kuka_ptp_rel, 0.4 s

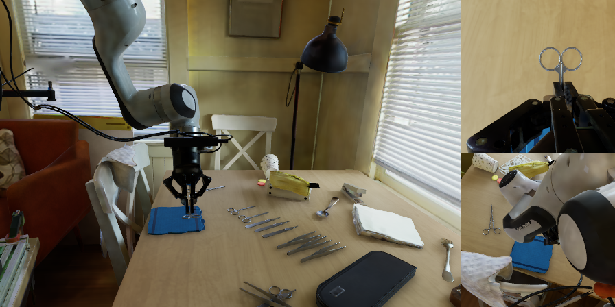R joints 15 23 6 -125 -35 123 -30, 469 83 83, -12 -51 -85, -98 21 1, 5. Camera 252 -579 432, 43 86 -27, 90 -44 3

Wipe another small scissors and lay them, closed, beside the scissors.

PTP_REL {A1 -0.63, A2 6.24, A3 -0.33, A4 12.00, A5 9.93, A6 -3.93, A7 5.11}
GRIP(0.0)
